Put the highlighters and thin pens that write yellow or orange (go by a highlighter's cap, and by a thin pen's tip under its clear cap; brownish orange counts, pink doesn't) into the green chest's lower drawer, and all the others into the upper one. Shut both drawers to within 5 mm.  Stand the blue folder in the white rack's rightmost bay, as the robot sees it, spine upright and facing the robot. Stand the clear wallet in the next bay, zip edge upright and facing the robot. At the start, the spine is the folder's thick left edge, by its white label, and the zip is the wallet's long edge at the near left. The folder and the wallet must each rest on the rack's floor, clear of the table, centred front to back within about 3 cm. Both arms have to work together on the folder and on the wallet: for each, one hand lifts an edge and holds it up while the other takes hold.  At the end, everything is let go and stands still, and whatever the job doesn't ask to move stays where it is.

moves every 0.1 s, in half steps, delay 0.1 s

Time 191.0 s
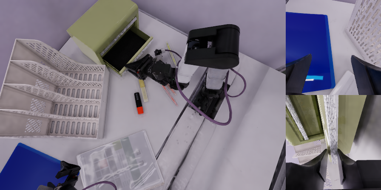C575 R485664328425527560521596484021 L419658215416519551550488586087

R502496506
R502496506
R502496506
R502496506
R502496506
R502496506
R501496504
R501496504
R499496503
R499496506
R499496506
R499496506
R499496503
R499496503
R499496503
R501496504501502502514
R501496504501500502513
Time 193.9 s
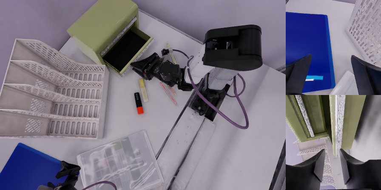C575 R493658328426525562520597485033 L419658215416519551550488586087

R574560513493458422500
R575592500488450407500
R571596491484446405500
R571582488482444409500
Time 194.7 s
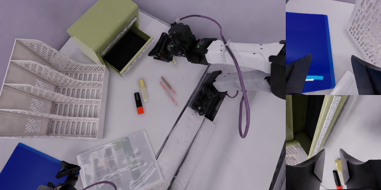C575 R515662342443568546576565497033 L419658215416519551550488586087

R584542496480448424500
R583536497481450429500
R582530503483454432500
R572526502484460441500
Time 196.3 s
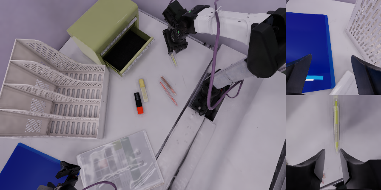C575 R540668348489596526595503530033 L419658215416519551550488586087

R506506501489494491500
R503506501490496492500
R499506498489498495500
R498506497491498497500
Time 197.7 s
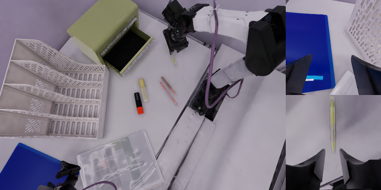C575 R541669349493597525595499532033 L419658215416519551550488586087

R494502494493498500500
R494500494
R496500493
R497500495
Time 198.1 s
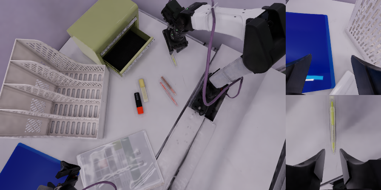C575 R541669349494597523595499532033 L419658215416519551550488586087

R495500496
R495500496
R495500496
R495500496
R495500496
R495500496
R496500498
hold
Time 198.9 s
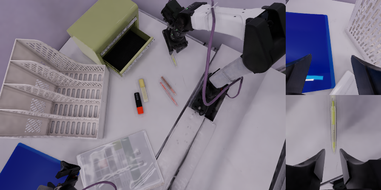C575 R541669349493597522595499532033 L419658215416519551550488586087

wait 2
R500504500
R501510504500502500500
R501514509
R501518512
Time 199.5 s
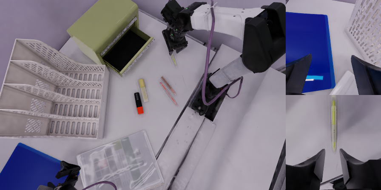C575 R541669349493598521595499532033 L419658215416519551550488586087

R500518514501504502500
R500520514
R500520514
R501520512
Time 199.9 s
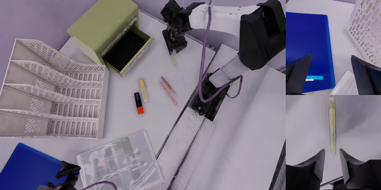C575 R541671350494598521595499531033 L419658215416519551550488586087

R500524507
R501524504
R501528502
R504530499
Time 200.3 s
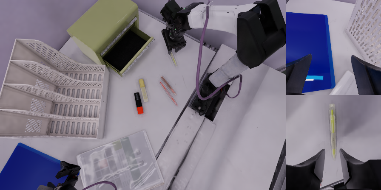C575 R540673352493597522595500531033 L419658215416519551550488586087

R506532498
R507532496
R507534496
R508532494
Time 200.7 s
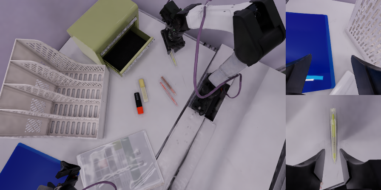C575 R540675353493597522595500531033 L419658215416519551550488586087

R508532494
R508532494
R508534494
R510534493
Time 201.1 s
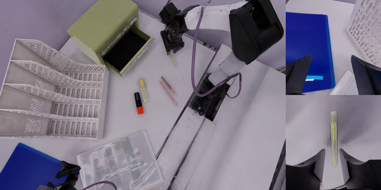C575 R539678354493597522595500531033 L419658215416519551550488586087

R509532492
R509530492
R509530492
R510532491
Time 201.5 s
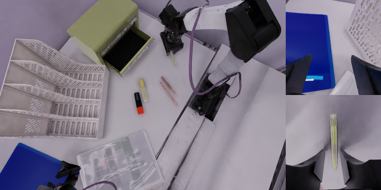C575 R539680354493597522595500531033 L419658215416519551550488586087

R500500500
R500500500500500500500
R500498500
hold
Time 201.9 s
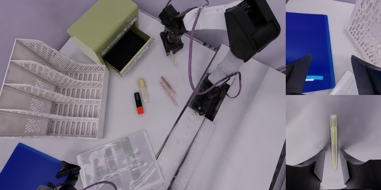C575 R539680354493597522595500531033 L419658215416519551550488586087

R500498500500500500468
R500498500500500500468
R500498500500500500480
R500500500500500500492
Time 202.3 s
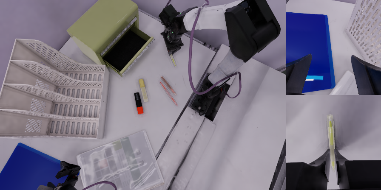C575 R539680354493597522595500531010 L419658215416519551550488586087

R500500500500500500492
R500500500501500502492
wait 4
R502490499
R502480499
R498452497
R493424493
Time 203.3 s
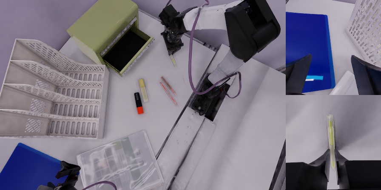C575 R539680354493598521595500531010 L419658215416519551550488586087

R468398488506522508492
R449388479506544515492
R431394462502562518492
R427400456500574517492
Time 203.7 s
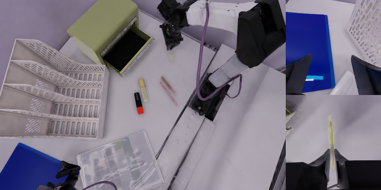C575 R533667353489596525597505524010 L419658215416519551550488586087

R419414463500580517492
R415422471501584519492
R404440483503588519492
R396458493502588518492
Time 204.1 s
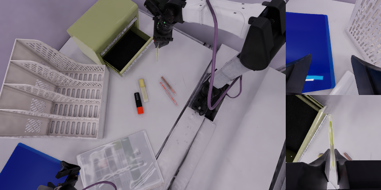C575 R518653348487595529598516493010 L419658215416519551550488586087

R389480503501590516492
R383492509501590516492
R402508516503578515492
R423520518505566514492
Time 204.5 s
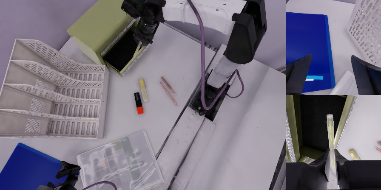C575 R498648348489594533588525459010 L419658215416519551550488586087

R459544518504548507492
R476556521507532503492
R480560521508520502492
R483568518507512500492
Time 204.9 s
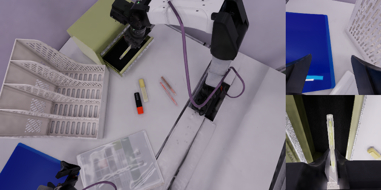C575 R490654350492594534577528442010 L419658215416519551550488586087

R490570514506508498492
R492566513505506497492
R495554511506504498492
R495544511506504498492
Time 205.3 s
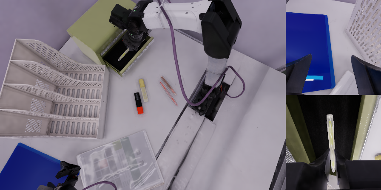C575 R487662351492593535575528440010 L419658215416519551550488586087

R501536509505504497492
R503532508505504497492
R508528504504504495514
R511522502504504495510
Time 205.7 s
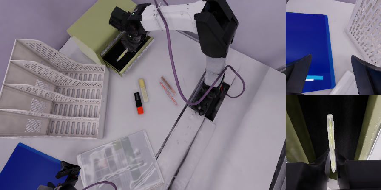C575 R486665352491593536575530441010 L419658215416519551550488586087

R513522501503504493508
R514522500503504493500
R514522500502504492500
R514522500502504492500
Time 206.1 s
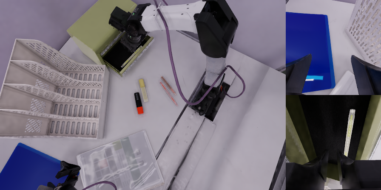C575 R485665353490593536574531441018 L419658215416519551550488586087

R517522500502504492500
R516522499502504492500
R514520500502504492500
R514520500502504492500
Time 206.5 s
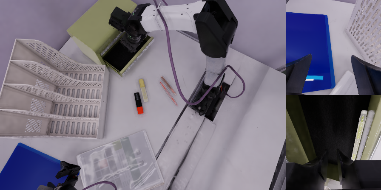C575 R485665353490593536574531441018 L419658215416519551550488586087

R514520500503504493500
R516520502503504493500
R514520500503504493500
R516520499503504493500
R517520500502506492500
R517520500502504492500
R516520499502504492500
R516520499502504492500
R516520499502504492500
R517520500502504492500
R516520499502504492500
R516518499502504492500
R516518499502504492500
R516518499503504493500
R515518497502504492500
R515518497502504492500
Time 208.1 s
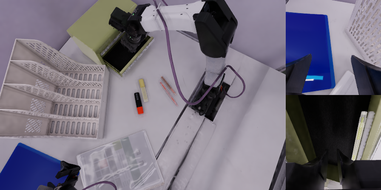C575 R485666353491593536574531441018 L419658215416519551550488586087

R512514499501504494500
R512514499501504494500
R512514499501504494500
R512514499501504494500
R511514498501502494500
R511514498501502494500
R514504495501502494500
R517492493501502494500
R523462487501502494500
R529430483
R529406475505494497500
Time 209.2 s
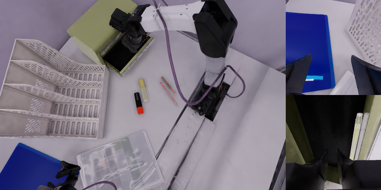C575 R487667352494593535575528440018 L419658215416519551550488586087

R520384472508484502500
R511400466512466504500
R509430460514448500500
R510462454514436495506
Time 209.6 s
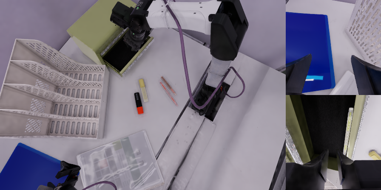C575 R490655348491593537579529446018 L419658215416519551550488586087

R511486449514428493506
R507494449513424494507
R500492450513422498500
R494488451513422501505
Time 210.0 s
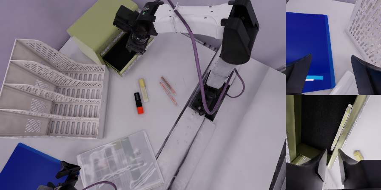C575 R493655341485592537593526474025 L419658215416519551550488586087

R492486450514420503500
R490484449514420503505
R490486449512420504500
R490486449512420504500
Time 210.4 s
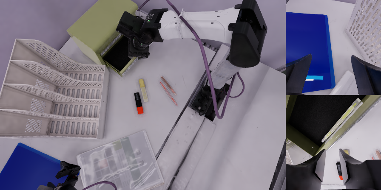C575 R494656335475591533597523508031 L419658215416519551550488586087

R492488450512420504500
R494488448512420504505
R494488448512420504505
R492488450512420504506
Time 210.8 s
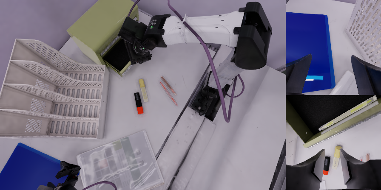C575 R496657328467591526589520542035 L419658215416519551550488586087

R492490450512420504500
R494492448512420504505
R494492448511420505500
R494492448511418505505
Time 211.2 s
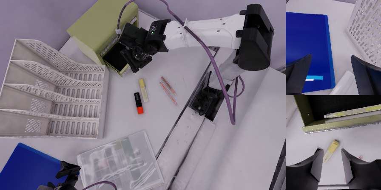C575 R496658322462591517569515571041 L419658215416519551550488586087

R495490450512420507500
R495492450510418508500
R497492449510420508500
R495492450508418509500
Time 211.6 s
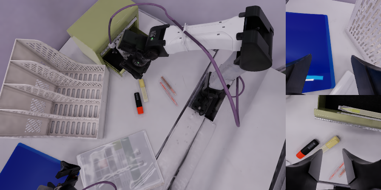C575 R498660316461592507540510591044 L419658215416519551550488586087

R497492449507420507500
R497494449507418507500
R501498448506420506500
R503502447507418503500
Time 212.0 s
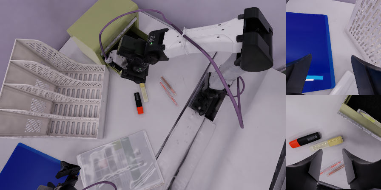C575 R498660311460591497506506600044 L419658215416519551550488586087

R507504447506418501500
R507508447504418499500
R507510449504420499500
R507512449503420498500
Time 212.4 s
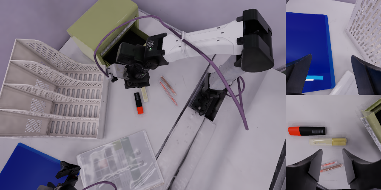C575 R499661306464592487471502596044 L419658215416519551550488586087

R504508449503420498500
R501506448503420501500
R497500449503420501500
R495498450501420502500
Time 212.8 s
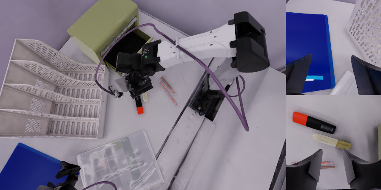C575 R501665301474594479439500580044 L419658215416519551550488586087

R495498450501420502500
R497500449501420502500
R501500448500420500500
R501500448500420500500
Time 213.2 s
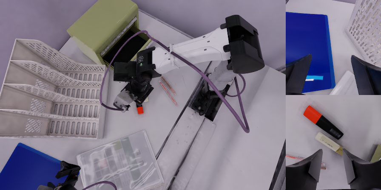C575 R501666296484596476415499553044 L419658215416519551550488586087

R501500448499420498500
R502502450501422497500
R505502451501424497500
R506500455501432497500
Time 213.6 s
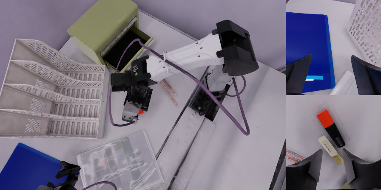C575 R501668291495597475402500520044 L419658215416519551550488586087

R506498462501440497500
R504496473499454498500
R501496480499466498500
R502494484499476498500
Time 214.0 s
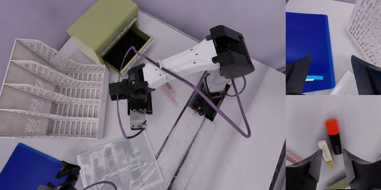C575 R501669287502597476400500494044 L419658215416519551550488586087

R502494484497482499500
R502494484497484499500
R502494484497486499500
R503494486498488497500
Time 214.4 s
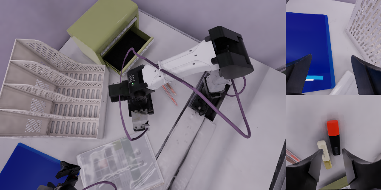C575 R501669286503597477401500486044 L419658215416519551550488586087

R504494485498488497500
R504494485498488497500
R502494484496488498500
R502494484496490498500
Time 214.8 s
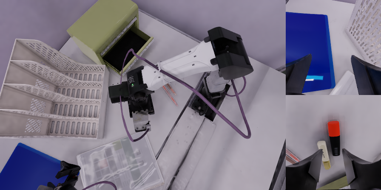C575 R501669286504597477401500483044 L419658215416519551550488586087

R501492487496492498500
R501492487496494498500
R501492487496494498500
R501492487496494498500
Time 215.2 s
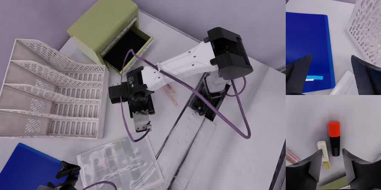C575 R501669286505597477402501481044 L419658215416519551550488586087

R501492487496494498500
R501492487496496498500
R501492487
R501492487
R501492487
R501492487
R501494487
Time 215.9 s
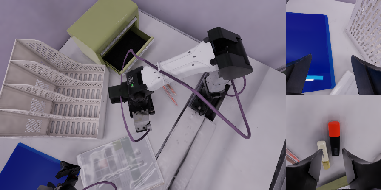C575 R501669285505597477402501481044 L419658215416519551550488586087

R503498491
R504500492
R503500493
R503500493
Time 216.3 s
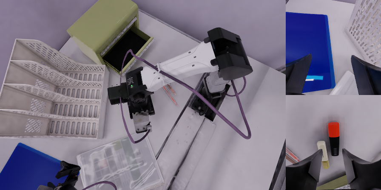C575 R501669285506597477402501480044 L419658215416519551550488586087

R503500493
R501500494
R501500494
R501500494
R501500494
R501500494
R501500494
R501500494
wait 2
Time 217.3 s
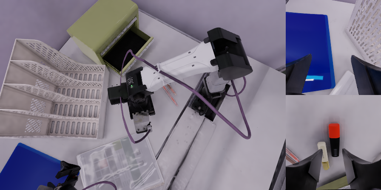C575 R501669284506597476402501479044 L419658215416519551550488586087

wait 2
R497506499
R497512499
R496516501
R493518500
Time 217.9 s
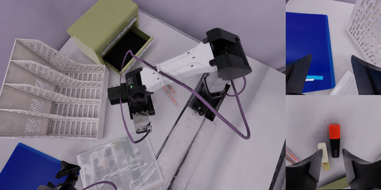C575 R501669284507597476402502479044 L419658215416519551550488586087

R493520500
R494524502
R496524501
R499526498
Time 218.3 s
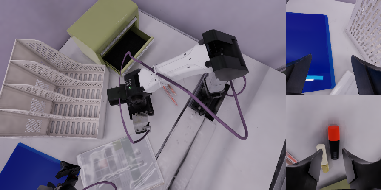C575 R500671284507597476402502479044 L419658215416519551550488586087

R504528499
R509530499
R512534497
R512532497
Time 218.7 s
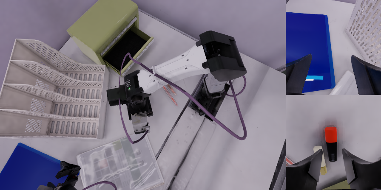C575 R499673284506597476402501479044 L419658215416519551550488586087

R512532497
R511532498
R511530498
R512532497
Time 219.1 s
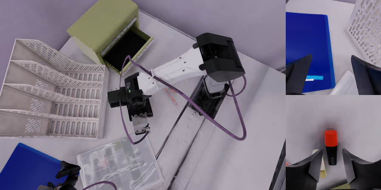C575 R499676283506597476402501478044 L419658215416519551550488586087

R513532498
R514532500
R513532501
R513532501
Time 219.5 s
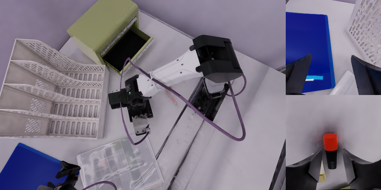C575 R499678282506597476403501477044 L419658215416519551550488586087

R513530501
R513530501
R513530501
R513526501501502497460
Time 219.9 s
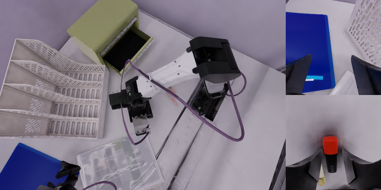C575 R499681282506597476403501477044 L419658215416519551550488586087

R500500500500500500460
R500500500500500500470
R501498502500500500475
R498498501500500500475
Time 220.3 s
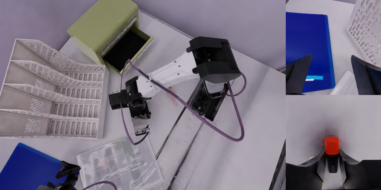C575 R499681282505597476403500478026 L419658215416519551550488586087

R498488501500500500475
R498478501
R498452511
R500430517499502503490
R503414554504520509490
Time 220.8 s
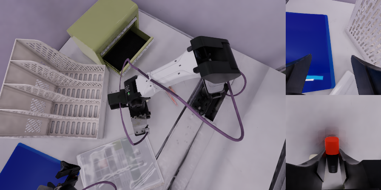C575 R498678282507597476403501477026 L419658215416519551550488586087

R506406588508538516490
R507402621513554523490
R509410639517562522490
R514428645518564519490
